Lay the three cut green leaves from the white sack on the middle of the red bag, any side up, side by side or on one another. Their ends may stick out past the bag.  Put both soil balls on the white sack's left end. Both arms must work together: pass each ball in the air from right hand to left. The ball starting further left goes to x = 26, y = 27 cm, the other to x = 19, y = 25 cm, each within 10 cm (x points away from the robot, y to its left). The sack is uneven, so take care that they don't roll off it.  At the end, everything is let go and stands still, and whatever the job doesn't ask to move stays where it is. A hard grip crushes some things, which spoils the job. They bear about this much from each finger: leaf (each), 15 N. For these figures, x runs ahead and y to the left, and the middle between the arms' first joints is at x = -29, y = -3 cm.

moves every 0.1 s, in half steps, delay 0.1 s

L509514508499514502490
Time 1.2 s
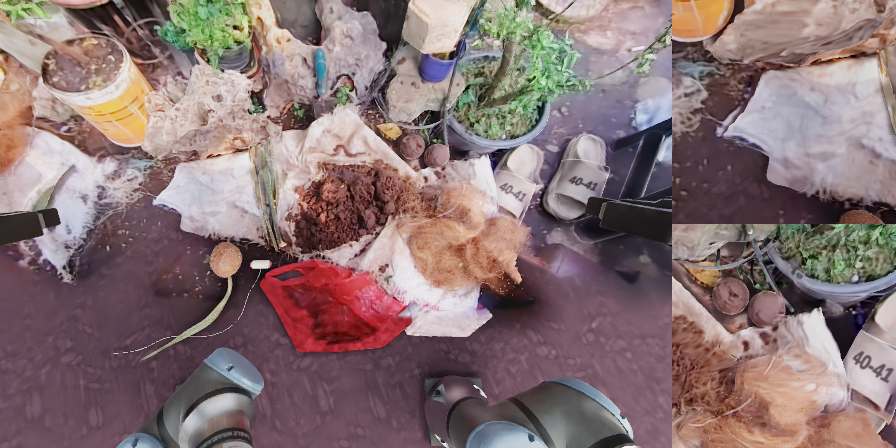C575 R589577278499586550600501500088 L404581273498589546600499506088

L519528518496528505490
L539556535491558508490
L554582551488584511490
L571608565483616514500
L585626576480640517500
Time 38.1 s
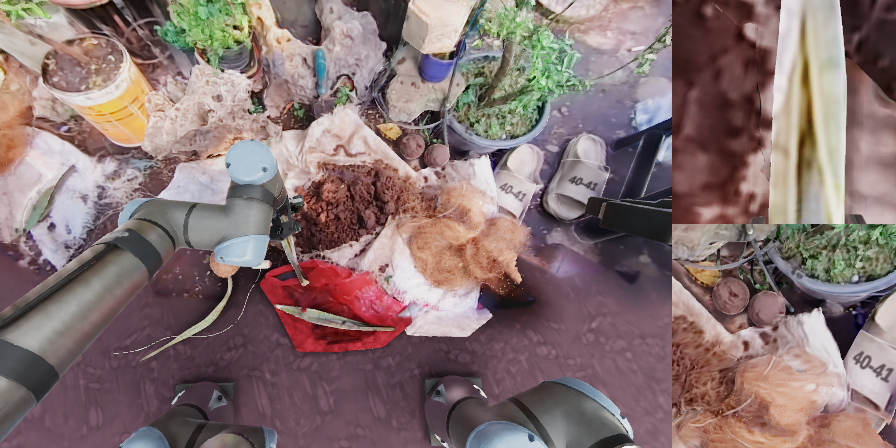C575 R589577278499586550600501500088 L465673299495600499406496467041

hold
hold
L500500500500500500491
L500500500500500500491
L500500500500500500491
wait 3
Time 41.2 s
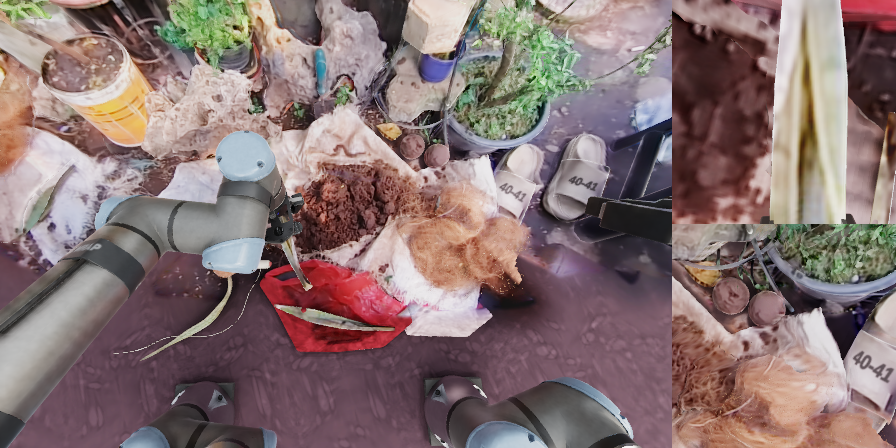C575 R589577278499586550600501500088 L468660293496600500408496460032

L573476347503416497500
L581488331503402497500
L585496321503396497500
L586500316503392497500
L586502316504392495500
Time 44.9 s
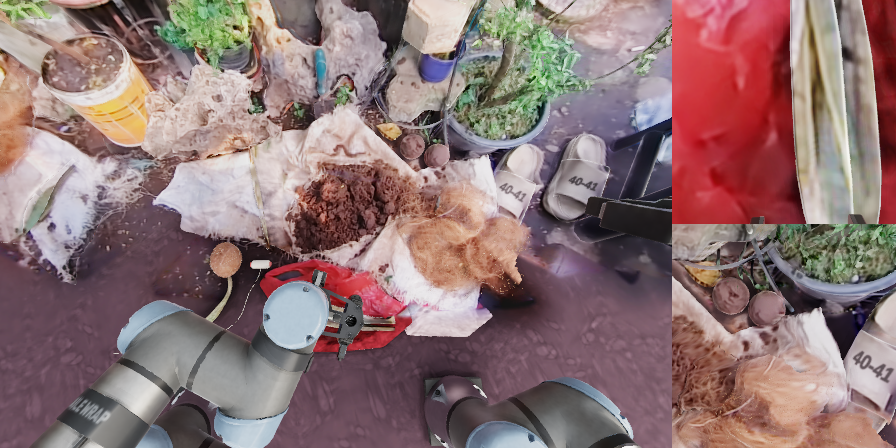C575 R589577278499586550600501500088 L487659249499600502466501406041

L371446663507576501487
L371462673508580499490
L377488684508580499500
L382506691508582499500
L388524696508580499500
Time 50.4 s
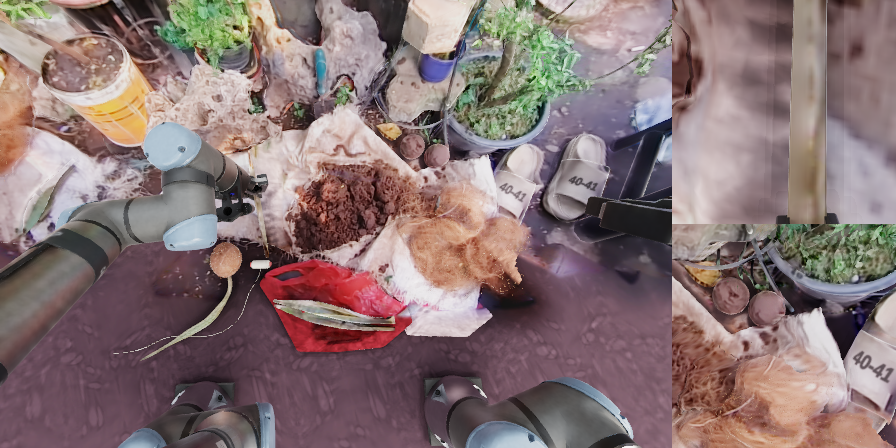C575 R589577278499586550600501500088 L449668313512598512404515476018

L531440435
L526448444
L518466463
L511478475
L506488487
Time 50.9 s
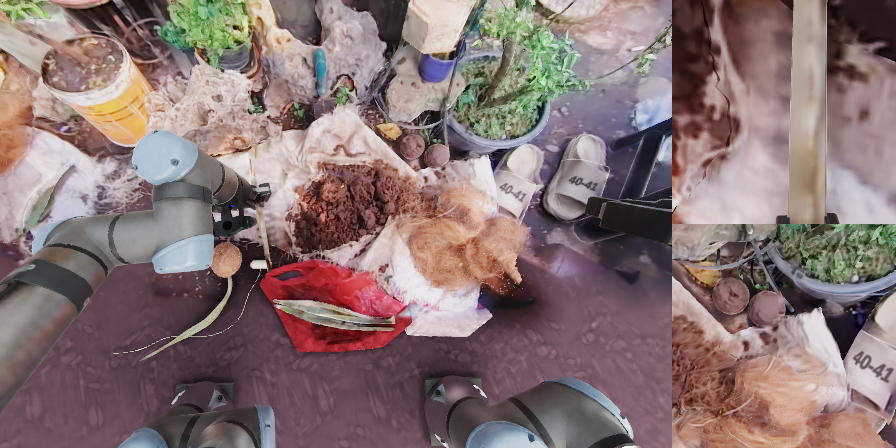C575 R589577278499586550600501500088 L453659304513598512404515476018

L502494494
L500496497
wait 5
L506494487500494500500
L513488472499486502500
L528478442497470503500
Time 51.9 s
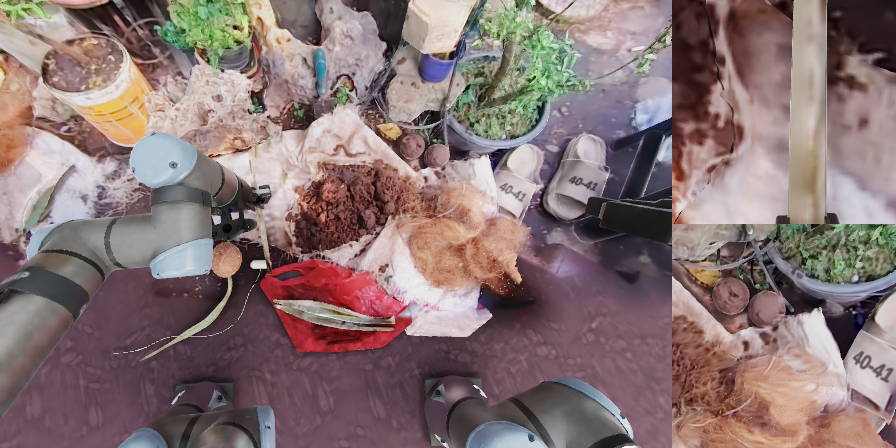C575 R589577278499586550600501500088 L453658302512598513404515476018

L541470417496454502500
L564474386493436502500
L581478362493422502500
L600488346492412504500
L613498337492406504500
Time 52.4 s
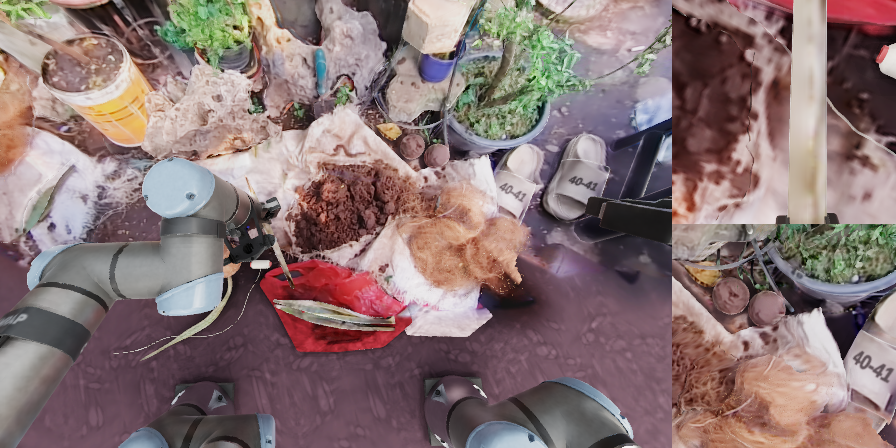C575 R589577278499586550600501500088 L462654287507599512416512448018

L620506332492404504500
L625510328490402502500
L625512328490402502500
L625512328490402502500
L615522343492412504500
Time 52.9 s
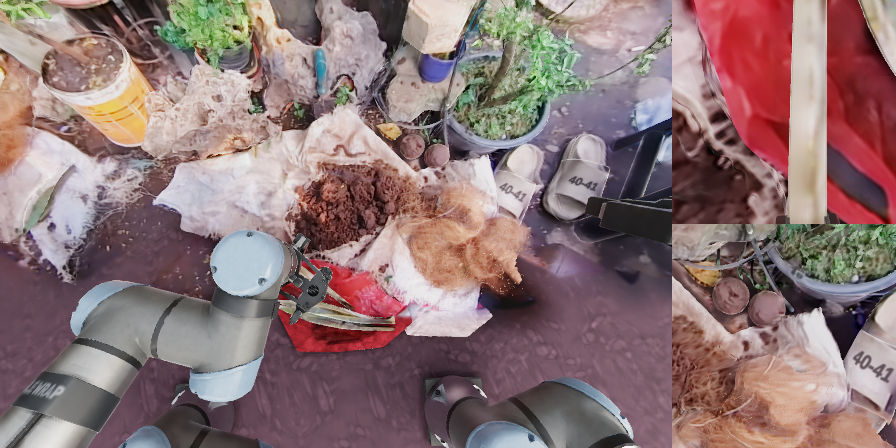C575 R589577278499586550600501500088 L481655262500600509452508413018

L605532356492422504500
L581556385495442503500
L560578409496462502500
L540582440499478502500
L526580459499488502500
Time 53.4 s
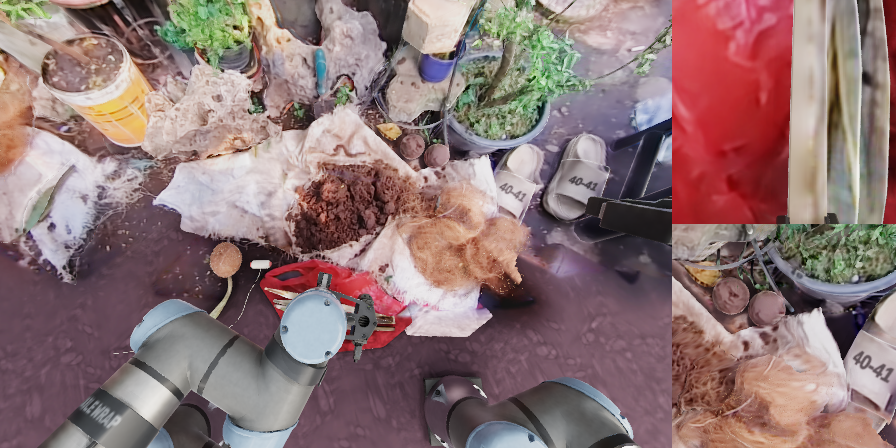C575 R589577278499586550600501500088 L494662243496600505482504402018

L515568476
L509556486
L504540493
L503524497
L501514498
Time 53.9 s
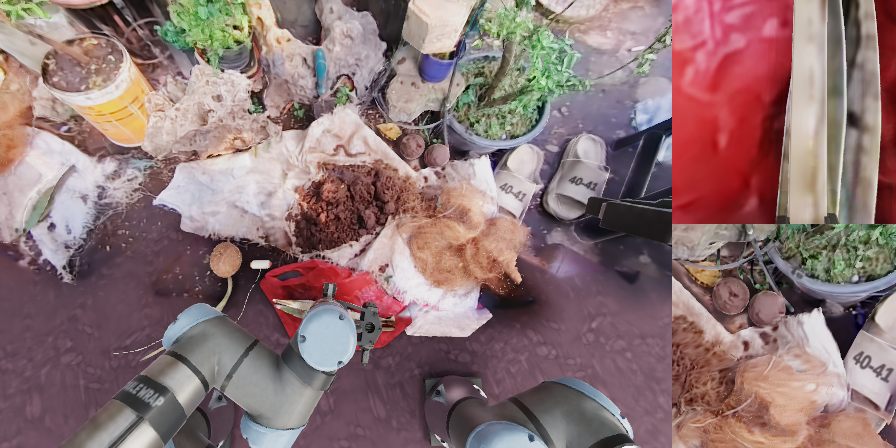C575 R589577278499586550600501500088 L496671240495600505485504401018

L501508498
L501504498
hold
hold
hold
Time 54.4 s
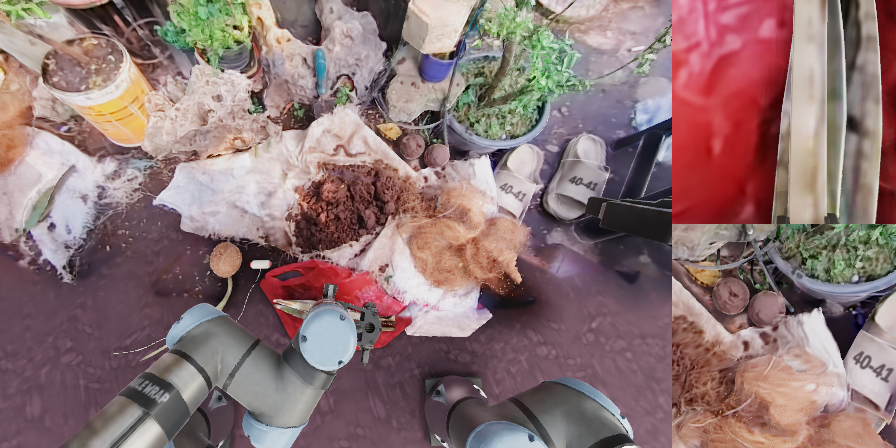C575 R589577278499586550600501500088 L496672240495600505485504401018

hold
hold
hold
hold
R493514512500500497491 L500500500500500500510
R487528525498498496491 L500500500500500500510
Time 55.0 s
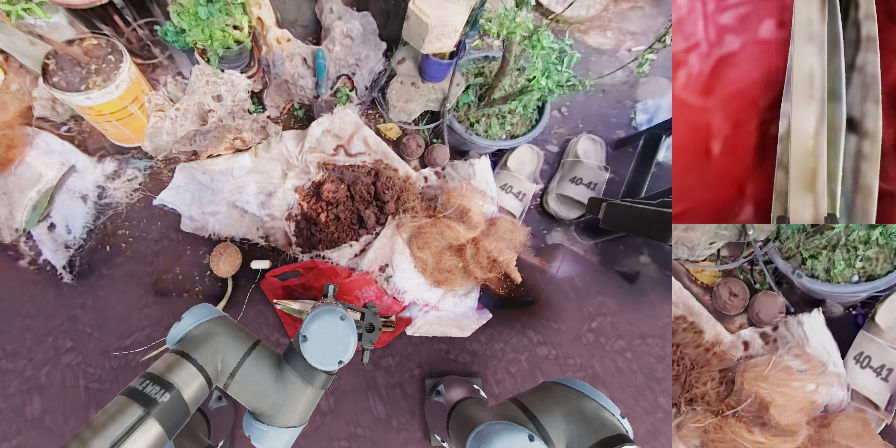C575 R588577278499586550600501500088 L496672240495600505485504401018

R473560551499498492491 L500500500500500500510
R460588573497496487490 L500500500500500500510
R446618598498496483500 L500482500
R435642618498494480500 L500462500
R429658631498494477500 L498428509501502496500
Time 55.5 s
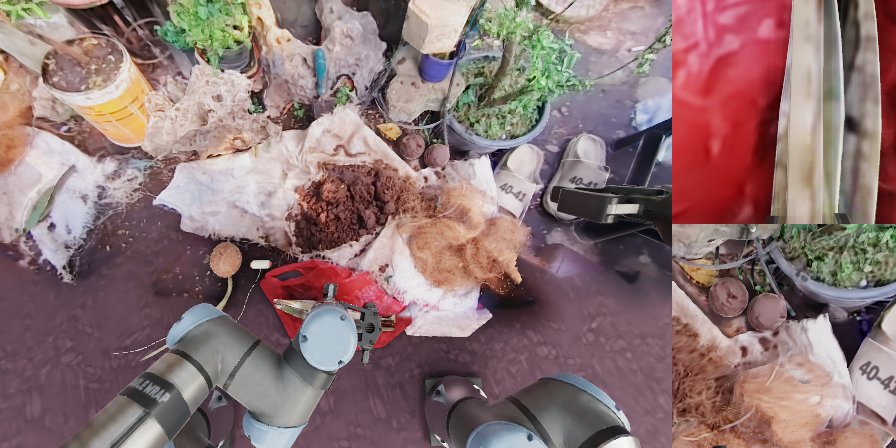C575 R583588288504587550600495501078 L496671240495600504485504401028

R424666637496492476500 L497400519501504493500
R424672640496492476500 L489380551498508480540
R426676641495492475500 L481368578497512469540
R437678638495492475500 L472366615494520454540
R448680634496492476500 L463368644492524441540
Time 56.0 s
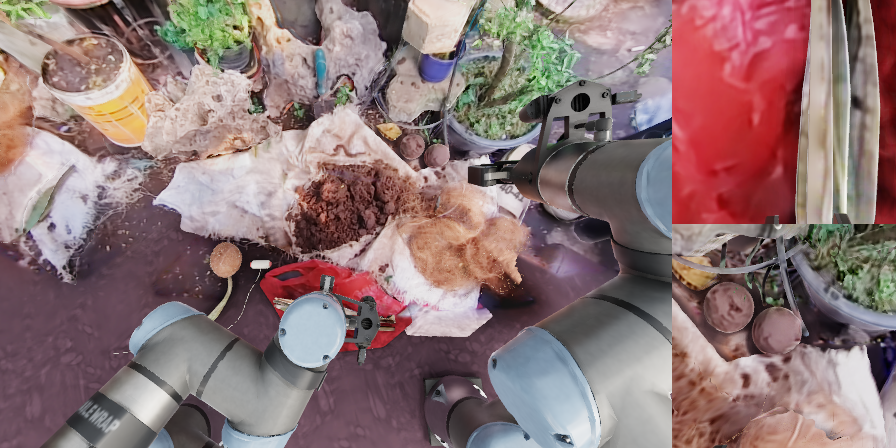C575 R572613310513587548598483506077 L495655246504600503482504402039

R465676622496494476500 L459370664492528431540
R482670612498494477500 L455370676492530425534
R498666602497494479500 L451370683493530424520
R510662594497494479500 L450370688493530421521
R522656586497494482500 L449370689493530421511
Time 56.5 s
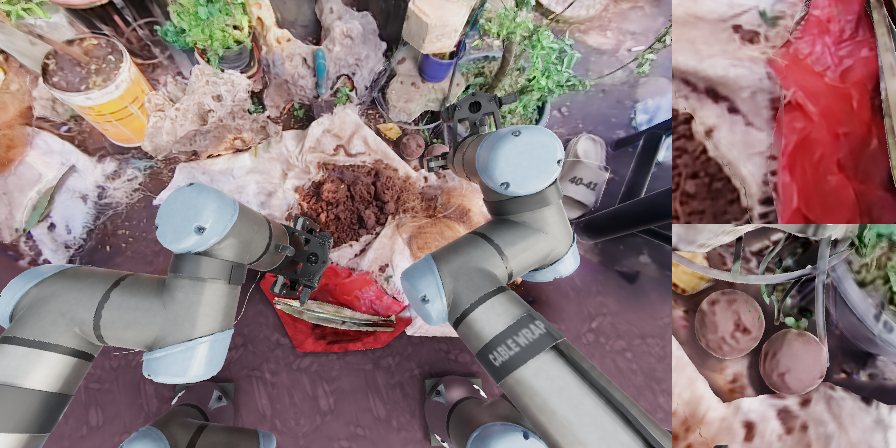C575 R568638327521585548595471509077 L489637271539592494469507405086

R528650578497494482500 L449370689494530420500
R526624566499496486500 L447372688493530421500
R523600553499496489500 L447372685493530421500
R517568535499498492500 L451384670494526430500
R510542522 L455396653494524438500
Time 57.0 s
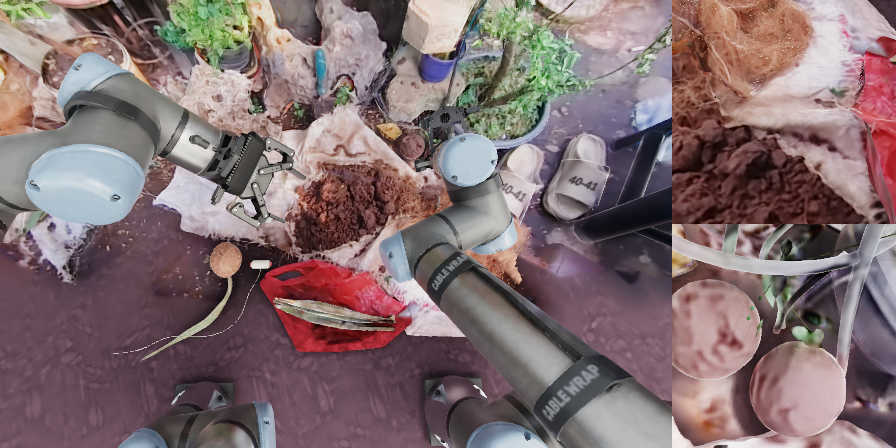C575 R572658337527584547593464512077 L482618298570568480458517411088

R507522514 L465418622496518452500
R503510505 L473436595497514463500
R502504504 L481458563498508475500
L488476539499504486500
L492486522499502492500
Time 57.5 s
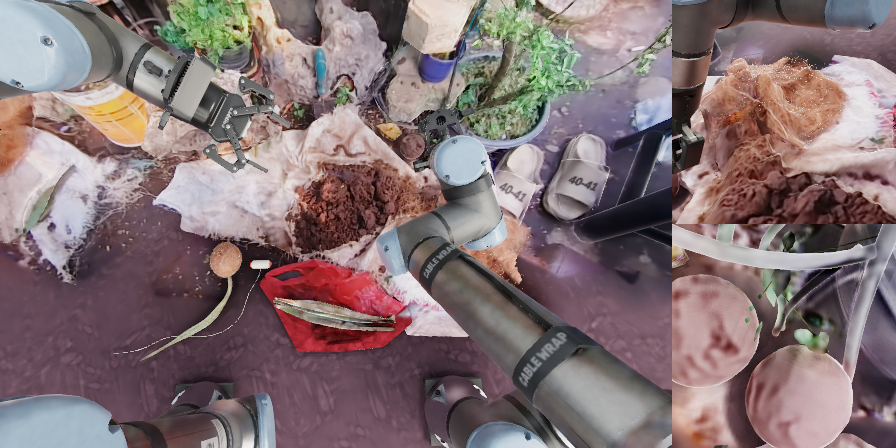C575 R572661339528584547592463512077 L478607314581552473455525414088

L495494512
L498496506
hold
hold
hold
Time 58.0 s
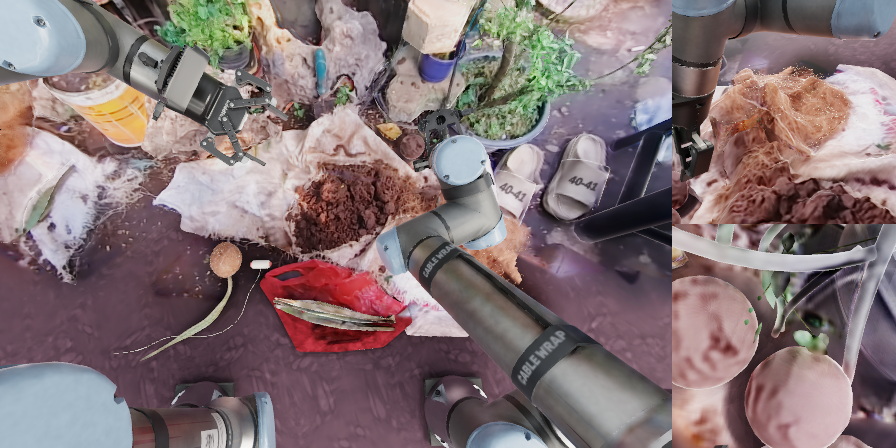C575 R572661339528584547592463512077 L477606315582550472455525414088

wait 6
R504516508503500500500
R507532516506500499500
R511550527510498501500
R516564534511498499500
R516562534510498501500
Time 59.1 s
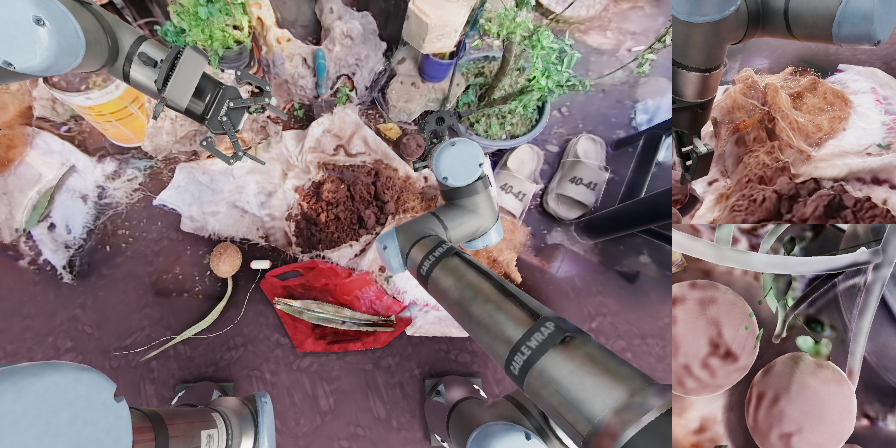C575 R573664341527583549592463511077 L477606315582550472456525414088

R516556531507498501500
R517548527
R514544524
R514538524
R514538524
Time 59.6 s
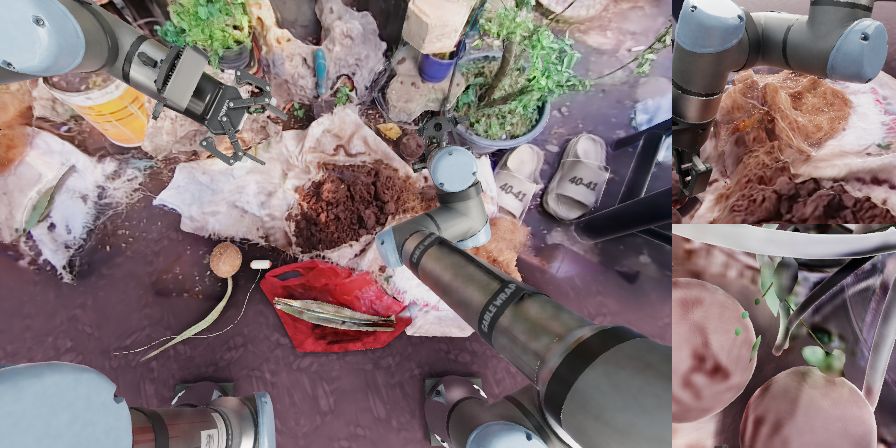C575 R575671345527581552592463511077 L477606315582550472456525414088

R512536523
R512534523
R509526518500500500460
R505518512500500500460
R504512508500500500460
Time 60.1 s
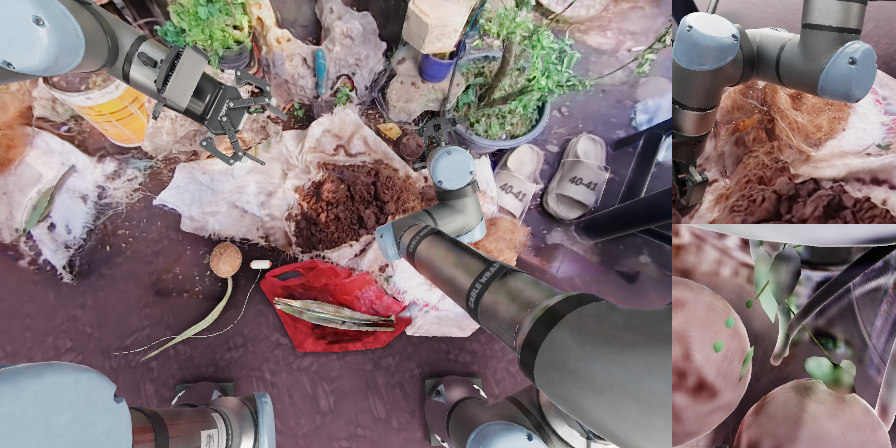C575 R577676349526581552592463511077 L477606315582550472456525414088

R502506504
R504506501498500499460
R504504498498500499460
R504504498498502499460
R503504497
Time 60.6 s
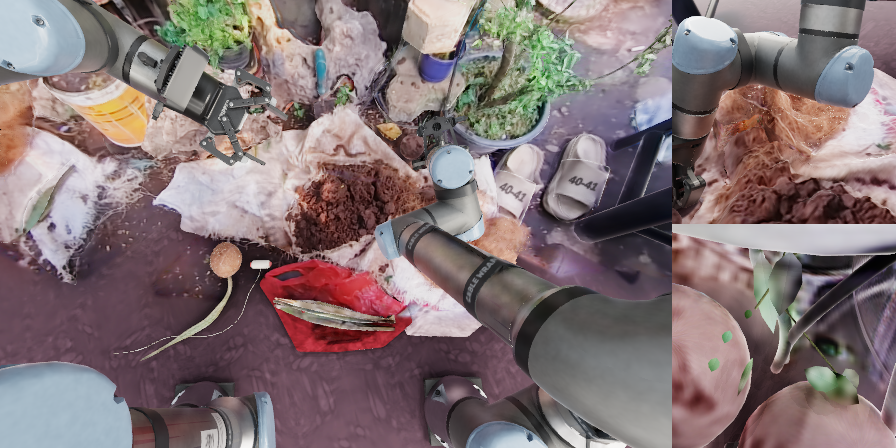C575 R577676349526581553592463511068 L477606315582550472456525414088

R503504497
R503504497
R503504497
R503504497
R503504497
R498490496
R492474494
R486448483
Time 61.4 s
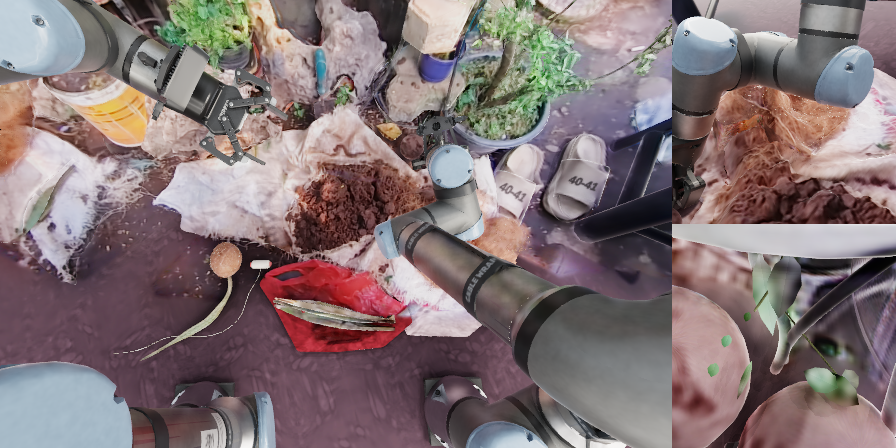C575 R577676349527581552592463510068 L477606315582550472456525414088

R479424472
R472396458
R470378446
R462366437500500503490
R456362432501500506490
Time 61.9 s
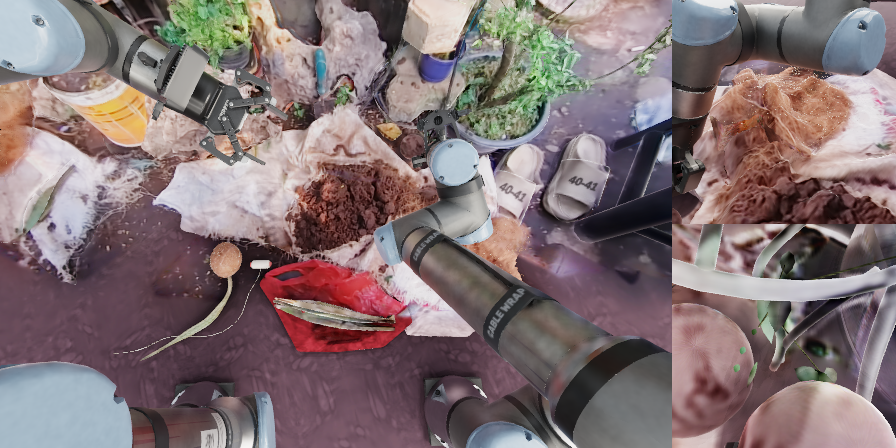C575 R573663344527581552592463511068 L477606315582550472456525414088

R431366427499500520490
R409372424499500536490
R368388421498502561490
R334400418496504586490
R305410418496506604490
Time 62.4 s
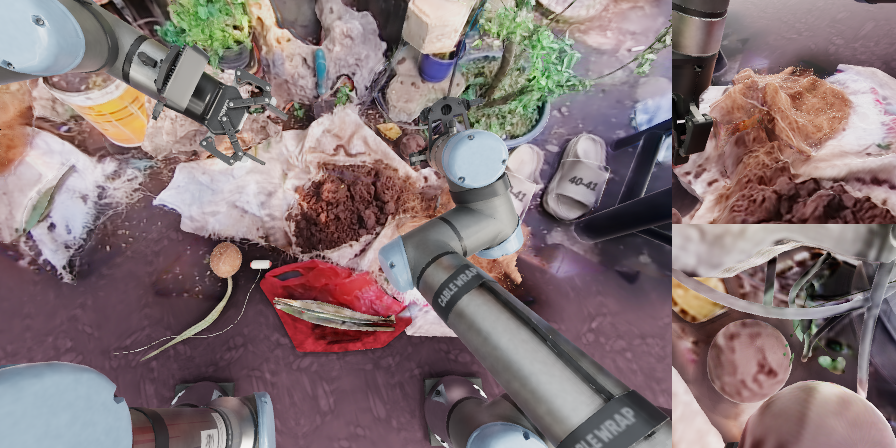C575 R559644334512585552597480510068 L477606315582550472456526414088

R288416417495506618490
R280416417496506627490
R277416418496506630490
R277414418496504630490
R278414416496504630490
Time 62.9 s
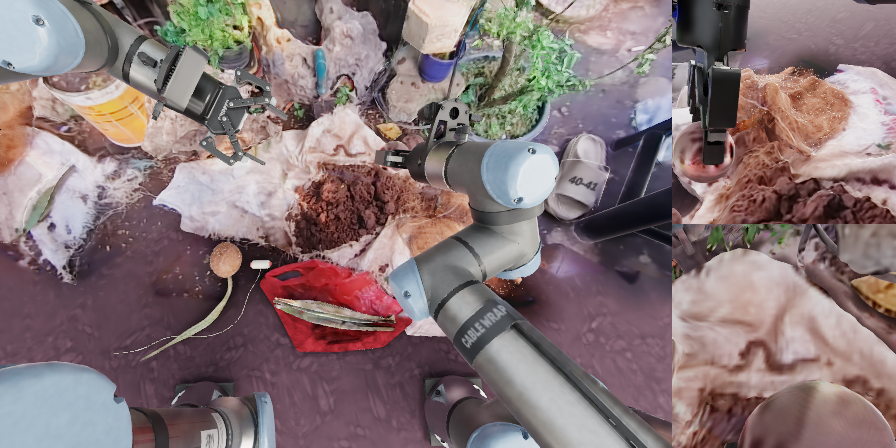C575 R526632323461577551590542506068 L477606315582550472456526414088

R297422422496504617490
R314428426495502605490
R354444438496502583490
R388456450496500564490
R427472465497500541490
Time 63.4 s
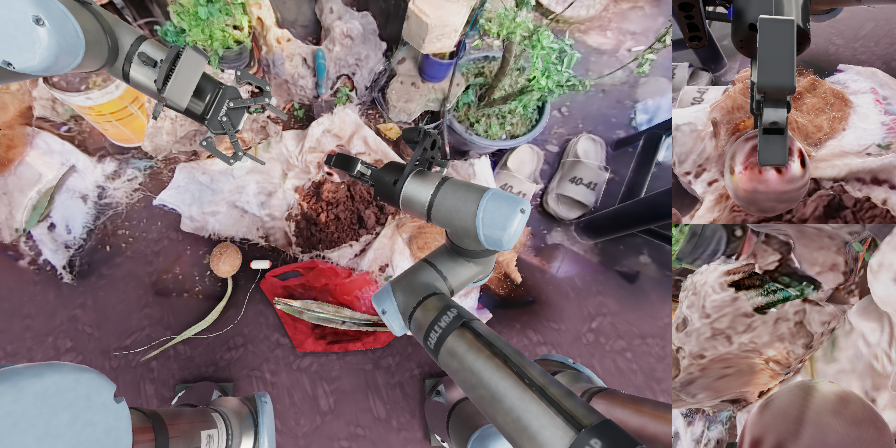C575 R498621313427546551555583504068 L477606315582550472456526414088

R457484477498500524490
R477492486500500513490
R491496492499500507490
R495498496
hold
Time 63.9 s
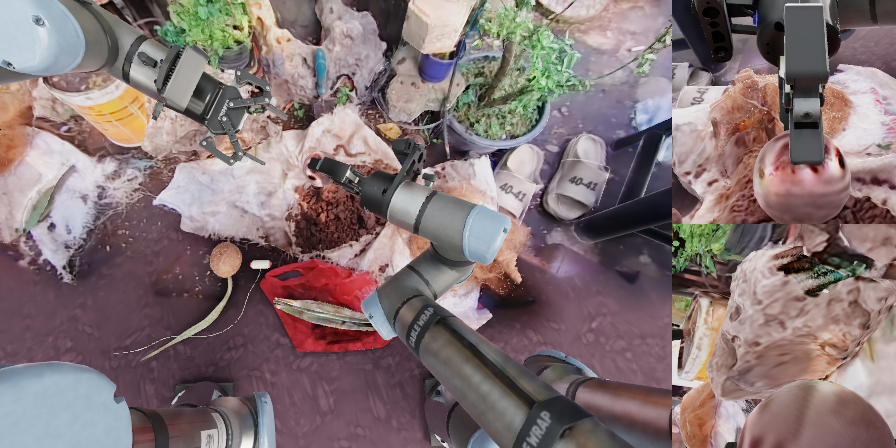C575 R493619310423538551546589503068 L477606315582550472456526414088

hold
hold
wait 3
L512510495
L527520489
L551538480
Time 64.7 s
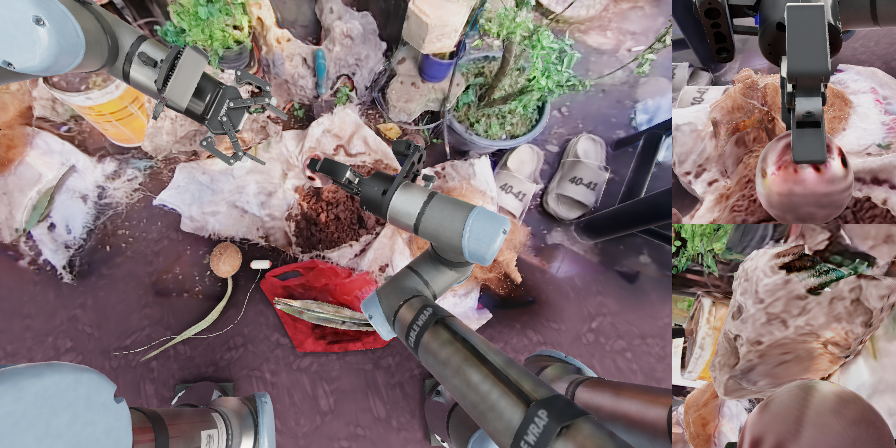C575 R493619310423538551545589503068 L478607315582550472456525414088

L571550471
L578552469
L579552467
L578546469
L574544471
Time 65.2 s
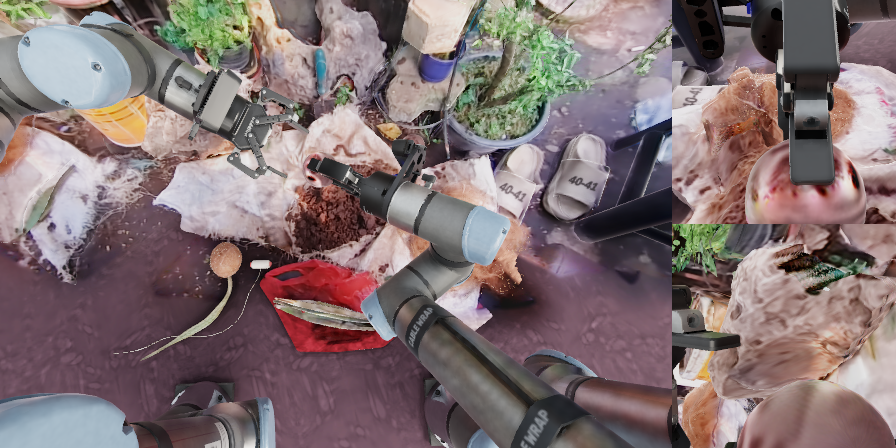C575 R493619310423538551545589503068 L488614311582550472455525414088

L567538473
L559532476
L543522483500500500460
L527514489500500500460
L516506493500500500460
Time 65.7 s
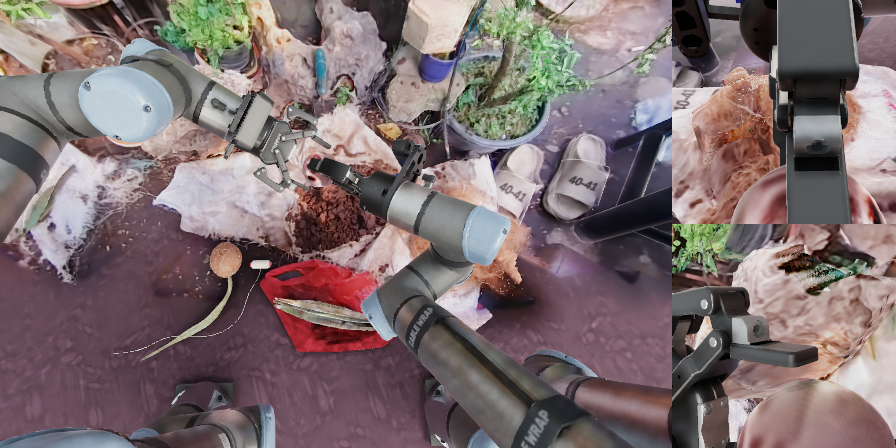C575 R493619310423538551545589503068 L497619308582550472455525414088

L508502496
L504500498500500500460
L503500497500500500460
L503500497500500500460
L503500497500500500460
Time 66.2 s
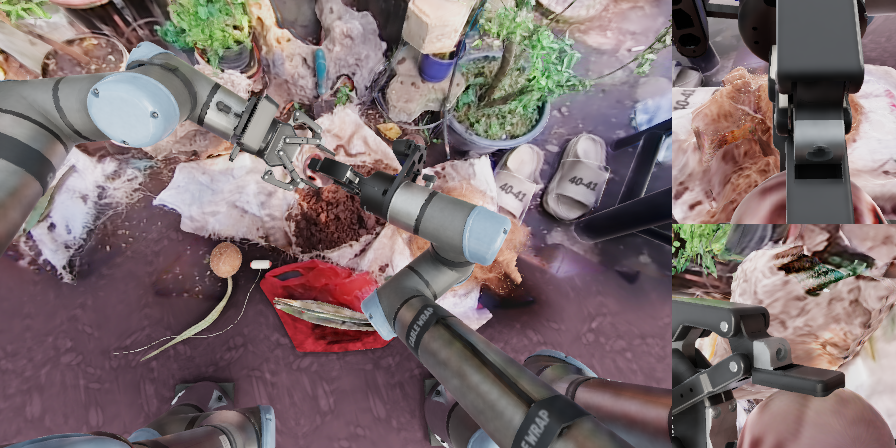C575 R493619310423538551545589503068 L498620308582550473456526414069

hold
hold
hold
hold
R498500499500500500514 L503500497
R498500499500500500514 L503500497
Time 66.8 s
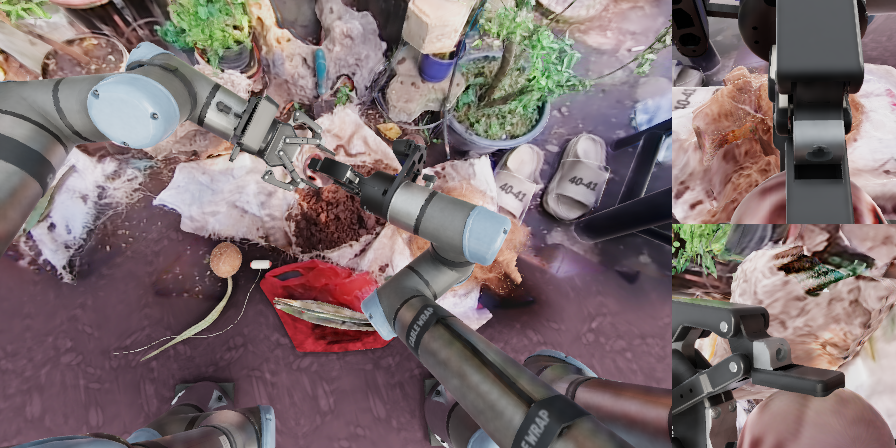C575 R493619310423538551545589503068 L498620308582550473456526414069

R498500499500500500514 L503500497
R498500499500500500514 L501500496
R513494490500500500510 L485506506
R527488481 L467512517
R560484472499502494500 L435528524497488500490
